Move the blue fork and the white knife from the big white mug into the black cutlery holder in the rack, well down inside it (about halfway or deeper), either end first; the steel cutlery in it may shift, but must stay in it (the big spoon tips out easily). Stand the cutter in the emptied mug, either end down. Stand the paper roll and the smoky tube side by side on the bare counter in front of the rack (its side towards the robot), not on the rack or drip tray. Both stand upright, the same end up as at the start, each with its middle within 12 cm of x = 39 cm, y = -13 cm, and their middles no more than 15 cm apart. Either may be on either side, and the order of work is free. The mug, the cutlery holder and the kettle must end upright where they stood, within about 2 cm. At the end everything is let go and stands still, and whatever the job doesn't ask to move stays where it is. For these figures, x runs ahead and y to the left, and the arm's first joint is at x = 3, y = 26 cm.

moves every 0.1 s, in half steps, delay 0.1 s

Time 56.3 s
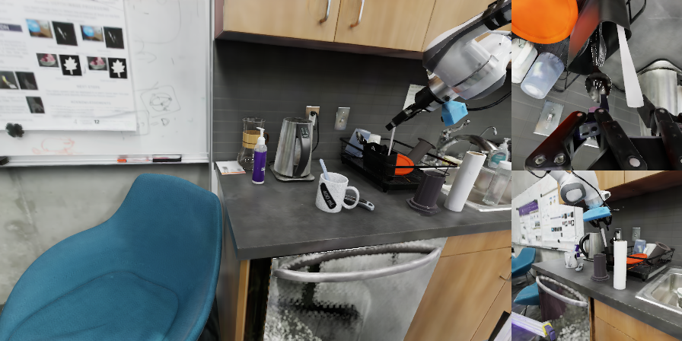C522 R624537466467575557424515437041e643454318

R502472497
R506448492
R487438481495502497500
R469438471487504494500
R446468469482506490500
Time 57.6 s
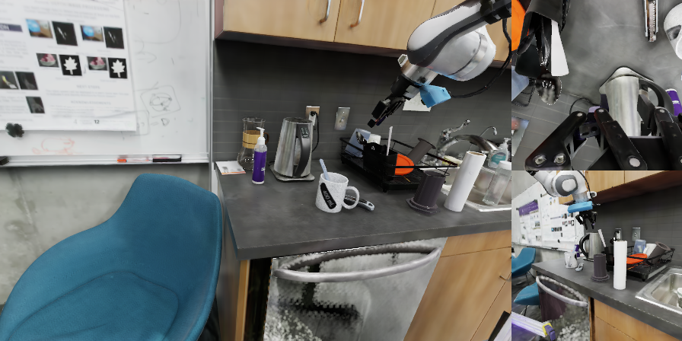C522 R599535451476589539423507436041e640454314

R431540498479510485500
R428542499479510485500
R425542499479510485500
R422542500479510485500
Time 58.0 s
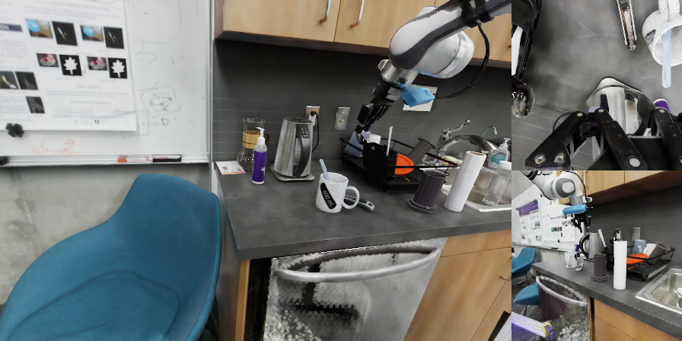C522 R588540447481594529422504438041e636454317

R419542497479510485500
R418542499479510485500
R418542499479510485500
R441532508485508487500
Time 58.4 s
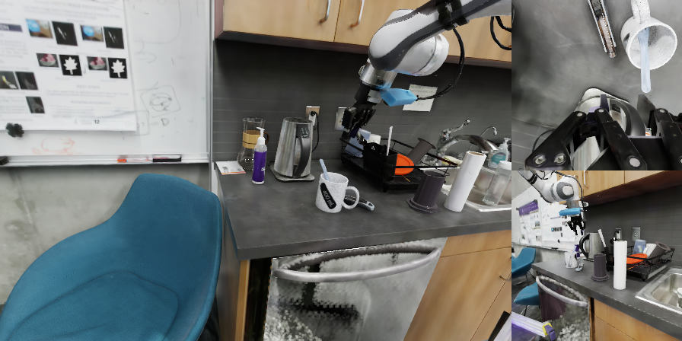C522 R577545443487597518420500440041e632455323

R447530509486506488500
R454528510488506489500
R455528508489506488500
R459526510491506489500
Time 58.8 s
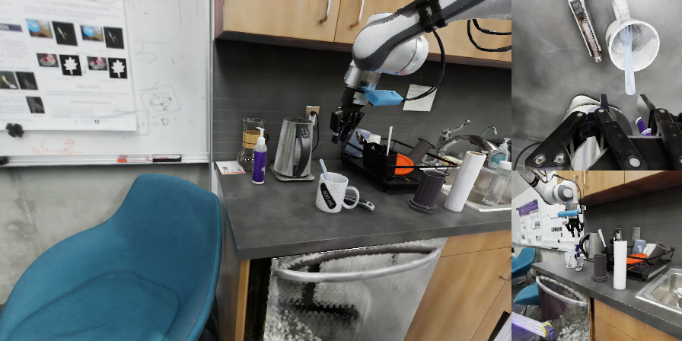C522 R570548441490599512419499441041e628456328

R462524510492506490500
R468522512494506491500
R472520512496506492500
R474518513496506492500
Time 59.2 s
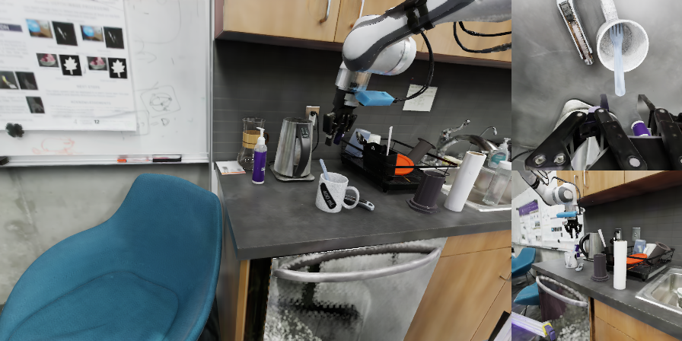C522 R566550440492599508419498442041e625458330

R475518512496504492500
R475518512496504492500
R476518513496504492500
R481516513497504493500
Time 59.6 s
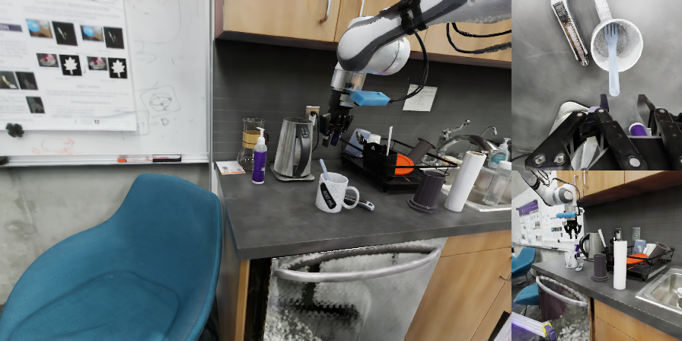C522 R564550439493600505419498442041e624458332

R487516515500504493500
R490514515500504493500
R492512514502504494500
R490512515501504496500
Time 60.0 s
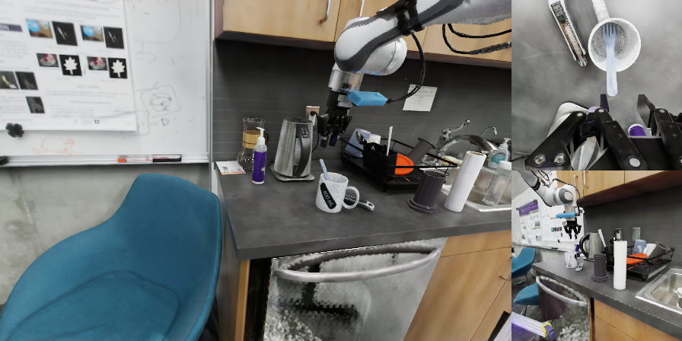C522 R563551439494600505418498442041e623459333

R491512516501504496500
R491512513
R495510511
R498506506
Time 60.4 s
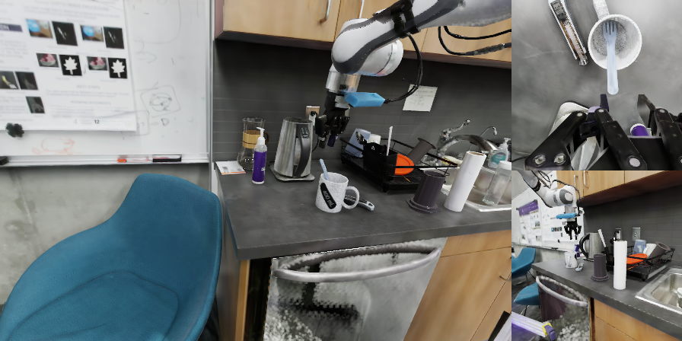C522 R562552440496600505418499443041e622459334

hold
R503496500
R504494498
R504496498
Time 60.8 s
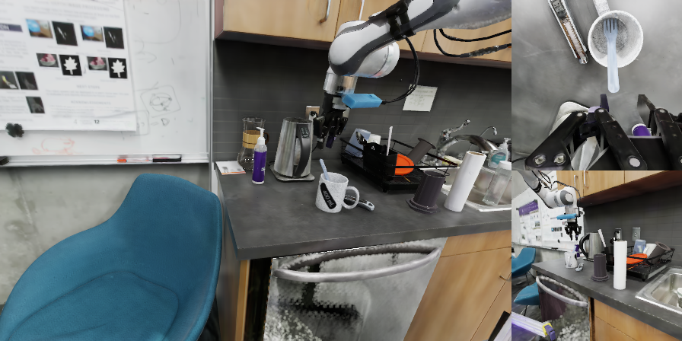C522 R561553441496600505417500444041e622460336

R504498498
R503498495
R502498497
R501498496
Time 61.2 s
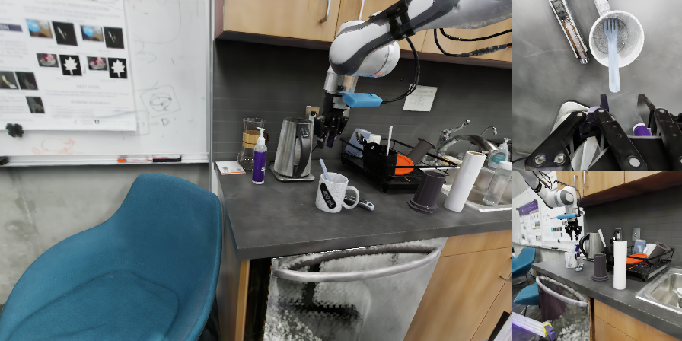C522 R562552441496600505417500444041e622460336

R501498496
R501498496
R502498497
R502498497
R502522497
R501546498500502500500
R500564500
R495570507
R494568513
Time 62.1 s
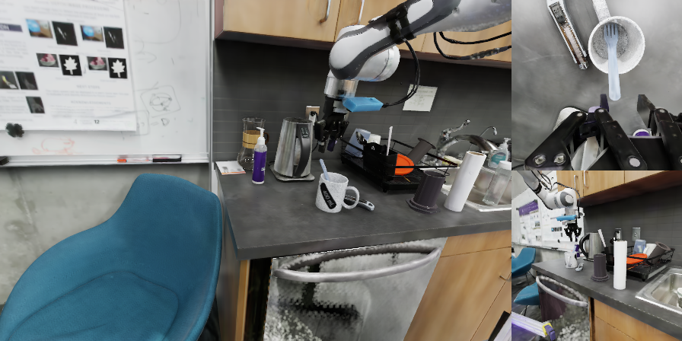C522 R562556440497600504417499444041e622460336

R492558514
R491550516
R490540515505504503500
R490536515505504503500
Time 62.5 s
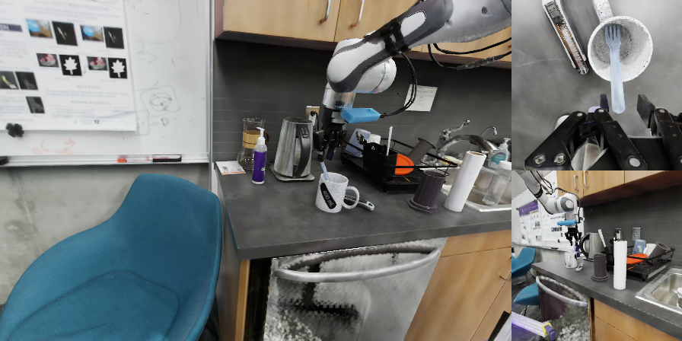C522 R563564440497600503417499444041e621461338

R491534513503504502500
R491534513
R491534513
R490532515505504503500
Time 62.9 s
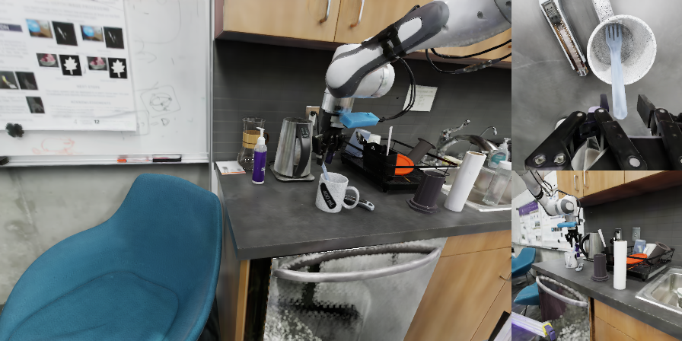C522 R563567440497600503417499445041e620461339

R490526515505502503500
R491520513
R491516513
R492514511
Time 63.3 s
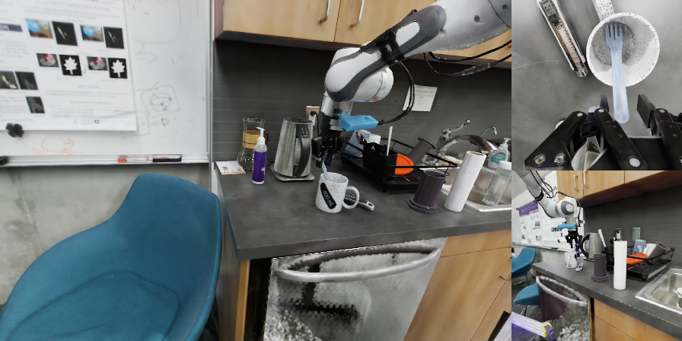C522 R562568440497600504417500445041e620462339

R492514511
R493514510
R495510507
R497506505
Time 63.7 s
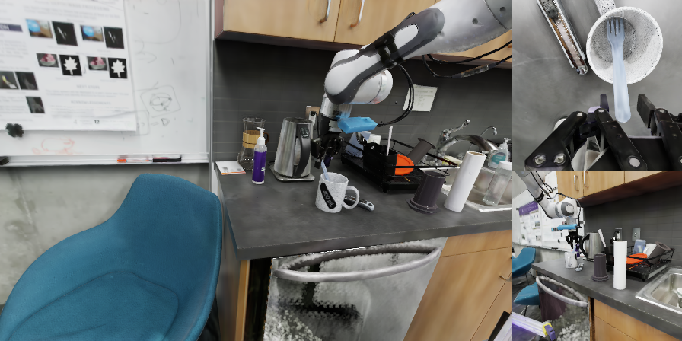C522 R562570441496600505416500445041e619462340

hold
hold
R498496499
R498496499
R498496499
R498496499
R500496500
R500496500
R500496500
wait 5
R501498498498500499460
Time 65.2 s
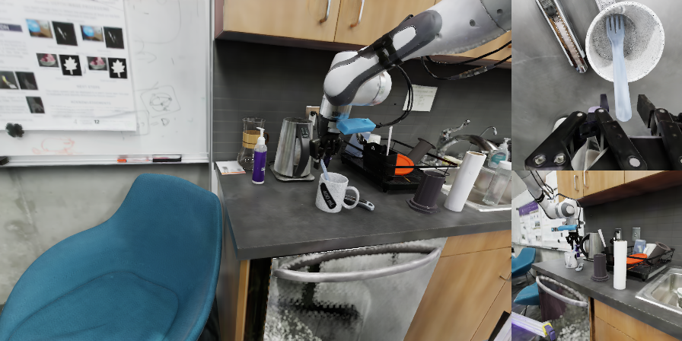C522 R561570442496600506416499445041e619462340

R501498498498500499460
R501500498498500499463
R502500497498500499474
R502500497498500499484
